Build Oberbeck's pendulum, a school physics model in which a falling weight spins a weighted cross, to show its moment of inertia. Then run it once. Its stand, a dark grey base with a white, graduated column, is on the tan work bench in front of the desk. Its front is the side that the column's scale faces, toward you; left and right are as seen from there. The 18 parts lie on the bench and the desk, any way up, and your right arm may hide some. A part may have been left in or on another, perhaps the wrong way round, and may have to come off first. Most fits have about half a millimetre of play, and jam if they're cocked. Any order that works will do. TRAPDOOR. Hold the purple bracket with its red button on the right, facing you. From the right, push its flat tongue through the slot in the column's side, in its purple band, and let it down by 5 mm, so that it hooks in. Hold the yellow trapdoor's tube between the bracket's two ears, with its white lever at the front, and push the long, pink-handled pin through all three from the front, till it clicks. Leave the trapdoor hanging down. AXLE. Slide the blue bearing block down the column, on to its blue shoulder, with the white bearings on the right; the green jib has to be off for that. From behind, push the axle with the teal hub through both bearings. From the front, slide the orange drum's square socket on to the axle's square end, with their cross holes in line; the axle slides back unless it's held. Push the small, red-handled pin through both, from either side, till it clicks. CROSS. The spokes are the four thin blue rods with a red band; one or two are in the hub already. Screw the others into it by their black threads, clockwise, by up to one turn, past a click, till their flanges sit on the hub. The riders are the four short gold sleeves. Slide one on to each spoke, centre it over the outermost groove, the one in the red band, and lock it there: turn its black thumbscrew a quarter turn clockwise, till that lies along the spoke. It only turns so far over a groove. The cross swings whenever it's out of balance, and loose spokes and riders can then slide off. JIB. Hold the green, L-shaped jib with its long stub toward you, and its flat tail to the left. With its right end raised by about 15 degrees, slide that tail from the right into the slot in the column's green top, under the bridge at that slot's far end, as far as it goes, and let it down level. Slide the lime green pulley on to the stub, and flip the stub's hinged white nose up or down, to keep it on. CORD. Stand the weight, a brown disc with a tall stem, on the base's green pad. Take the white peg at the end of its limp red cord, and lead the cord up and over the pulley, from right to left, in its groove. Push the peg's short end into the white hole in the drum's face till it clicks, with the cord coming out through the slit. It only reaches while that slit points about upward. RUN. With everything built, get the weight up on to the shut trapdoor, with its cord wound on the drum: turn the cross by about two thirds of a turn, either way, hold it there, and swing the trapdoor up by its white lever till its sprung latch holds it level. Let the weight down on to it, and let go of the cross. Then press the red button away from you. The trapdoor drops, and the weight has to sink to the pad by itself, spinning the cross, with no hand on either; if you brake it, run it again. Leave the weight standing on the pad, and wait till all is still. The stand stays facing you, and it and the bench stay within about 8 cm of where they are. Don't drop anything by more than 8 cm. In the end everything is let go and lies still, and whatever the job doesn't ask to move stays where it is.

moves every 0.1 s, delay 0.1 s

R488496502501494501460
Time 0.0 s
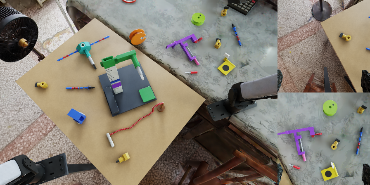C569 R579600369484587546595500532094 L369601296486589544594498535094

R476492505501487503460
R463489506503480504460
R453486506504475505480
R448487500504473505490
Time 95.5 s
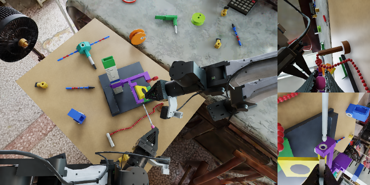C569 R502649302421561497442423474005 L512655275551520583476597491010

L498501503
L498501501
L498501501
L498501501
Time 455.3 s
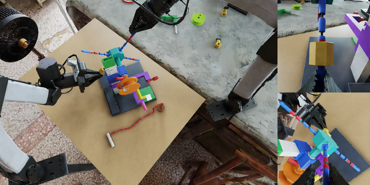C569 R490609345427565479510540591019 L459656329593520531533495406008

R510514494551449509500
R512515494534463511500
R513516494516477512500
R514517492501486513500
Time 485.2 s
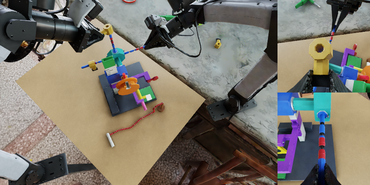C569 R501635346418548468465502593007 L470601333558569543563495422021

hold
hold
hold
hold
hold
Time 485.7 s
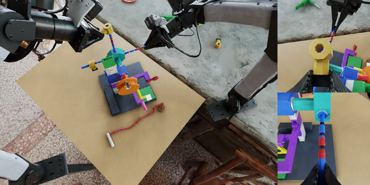C569 R501635346418548468465502593007 L470601333558569543562496422021

hold
L500501499500499499490
L501501498
L501502498
L502501500
L502503500
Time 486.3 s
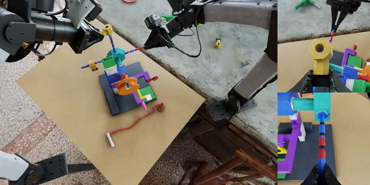C569 R501635346418548468465502593007 L470602332559568543562496422021

L502504500
L502505500
L502507499
L502510499
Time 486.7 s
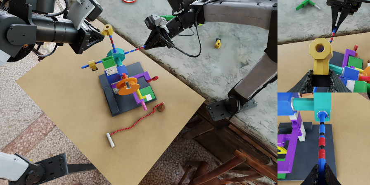C569 R501635346418548468465502593007 L470602332559568544562497422021

L501511499
L502507500
L502504500
L502504500
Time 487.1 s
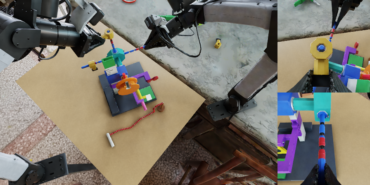C569 R501635346418548468465502593007 L470606332559569543562496422021

L502504500
L502506500
L503506501
L502506501
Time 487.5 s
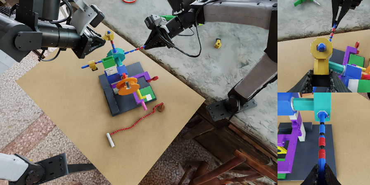C569 R501635346418548468465502593007 L470608332559569543562496422021

L502506501
L502506501
L502505500
L503505501
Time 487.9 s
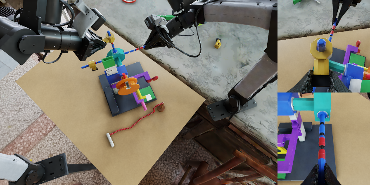C569 R501635346418548468465502593007 L470611332559569543562496422021

L503505501
L502503500
L502502500
L502501500
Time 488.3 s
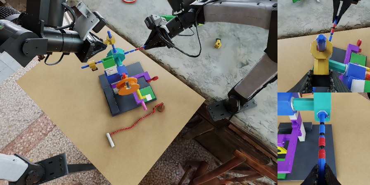C569 R501635346418548468465502593007 L470612332559569543562496422021

L502500500
L502500500
hold
hold
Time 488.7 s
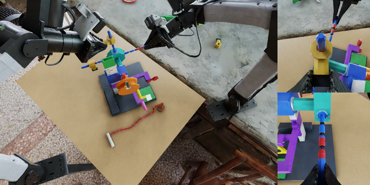C569 R501635346418548468465502593007 L470612332559568543562496422021

L503494504504499494509
L505487508509500489500
L507480511514500484500
L509472515517501481500
L507472514519501479500
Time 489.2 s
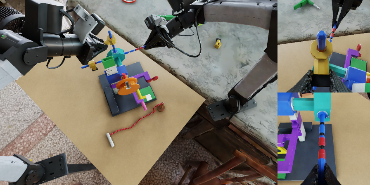C569 R501635346418548468465502593007 L471612332564560548562496422021

L506473511520501478500
L504473508520501477500
L504472508521501476500
L504477509520501477500
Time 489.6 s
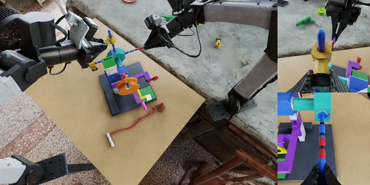C569 R501635346418548468465502593007 L471611333573540555562496421021

L504483510519500477500
L503486507517500479500
L501489503515500480500
L500493502513499483500
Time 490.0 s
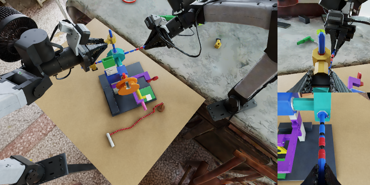C569 R501635346418548468465502593007 L471610333579517559561496421021

L500495502512499484500
L500496504510499487500
L502499504509500488500
L502502504508500488500
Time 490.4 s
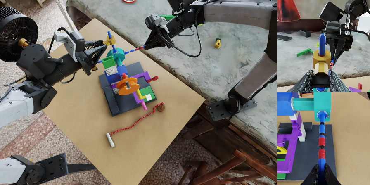C569 R501635346418548468464502593007 L471610332579501561561496421021

L502504503507501489500
L502504503505501492500
L502505503502501495500
L502505503
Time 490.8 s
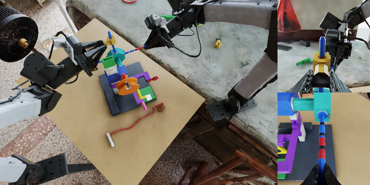C569 R501635346418548468464502593007 L471609332579491561560496420021

L502506503
L502507504
L502509504
L502509503
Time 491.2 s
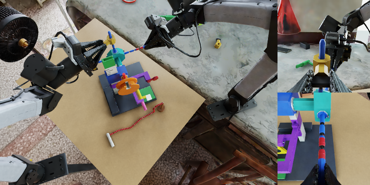C569 R501635346418548468464502593007 L471608332579488560560496420021

L501509503
L501509502497500501500
L501509502497500502500
L501509502497500502500
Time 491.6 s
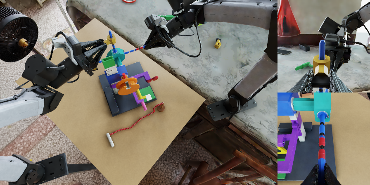C569 R501635346418548468464502593007 L471608332579487560560496420021

L501509502497500502500
L501508502497500502500
L501508502497500502500
L501508502497500502500
L501508502497500502500
L501507501497500502500
L501506501497500502500
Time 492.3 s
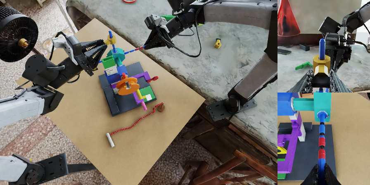C569 R501635346418548468464502593007 L471609332579487560560496420021

L501506501497500502500
L501505501
L501505501
L501505500
L501505500
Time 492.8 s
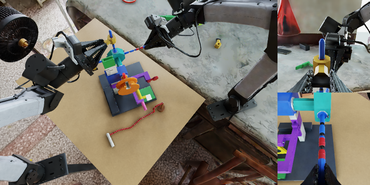C569 R501635346418548468465502593007 L471609333579487560560496420021

L499495499502500499490
L498486499505499498490
L498486499505499498490
L498487499505499498490
L498487499504499498490
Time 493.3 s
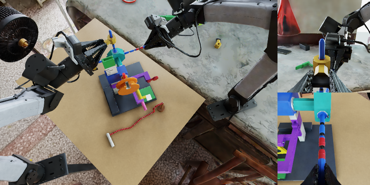C569 R501635346418548468465502593007 L471609333579487560560496420021

L498487499504499498490
L498487499504499498490
L498487499504499498490
L498487499504499498490
L498488499504499498490
L498488499504499498490
L498488499504499498490
L498488499504499498490
L498488499504500498490
L498489499504500498490
L498489499504500498490
L498489499504500498490
L498489499504500498490
L498489499504500498490
L499489499504500498490
L500494499502500499490
L500498499
L501501500500500500490
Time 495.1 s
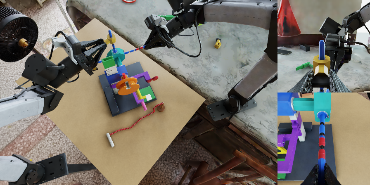C569 R501635346418548468465502593007 L471608333579487560560496420021

L501504500498500501490
L502506500
L501505500497500503490
L501505500495500505490
L501506500495500504490
L502510501495500504490
L502517502495500504490
L503519502494500504490
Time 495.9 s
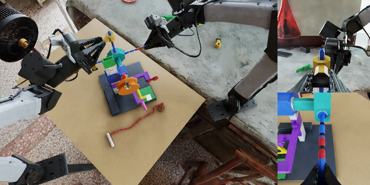C569 R501635346418548468465502593007 L470605332579486560560497420021

L503519502494500504490
L503519502494500504490
L503519502494500504490
L503519502494500504490
L502517502495500504490
L502515501496500503490
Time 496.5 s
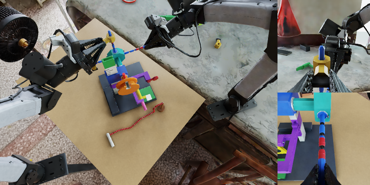C569 R501635346418548468465502593007 L471607332579488560560497420021

L502511501497501502490
L502508501
L501507501
L501505500
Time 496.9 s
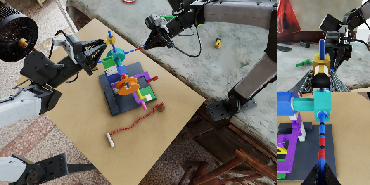C569 R501635346418548468464502593007 L471609333579491560560496420021

L501503500
hold
hold
hold
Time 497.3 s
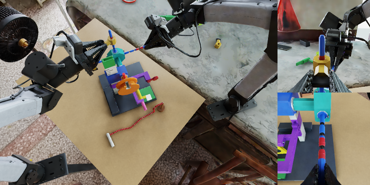C569 R501635346418548468464502593007 L471610333579492560560495420021

hold
hold
hold
hold
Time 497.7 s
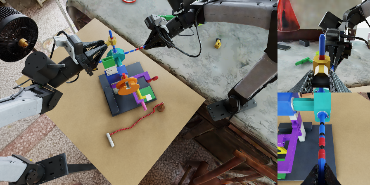C569 R501635346418548468464502593007 L471610333580492560560495420021

L500499500513498510490
L500499500526497520490
L500500500537496528490
L500499500542495532490
L500499500545495534490
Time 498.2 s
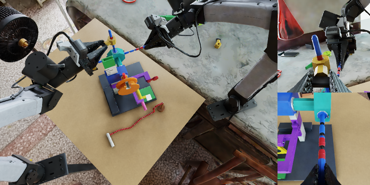C569 R501635346418548468464502593007 L471610333580492559559530425021

L500499500546494534490
L499499500547494535490
L498499502548493535490
L497498503549492535490
